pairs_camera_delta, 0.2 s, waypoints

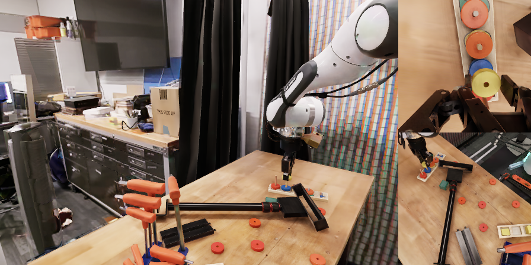R 347 171 920, 2 97 25, -52 22 -82, 36. Camera 475, -2 -97 -25

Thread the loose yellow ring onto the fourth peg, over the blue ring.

position x=+0 y=+4 z=+1 rotation rx=-0.1 ry=+0.1 rz=+0.0 grip=-36
